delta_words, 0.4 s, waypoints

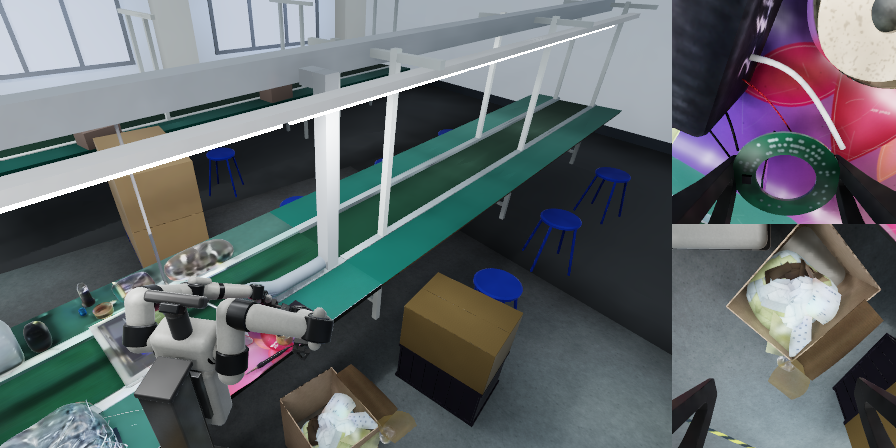R -121 1283 1045, 0 100 -1, 16 1 99, 89. L -310 1398 1307, 6 100 6, -23 7 -97, 59. Camera 1439, 0 55 83, 100 0 0

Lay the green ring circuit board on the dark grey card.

R right 0 tipaway 0 L left 4 up 9 near 7 tipnear 1 close 6
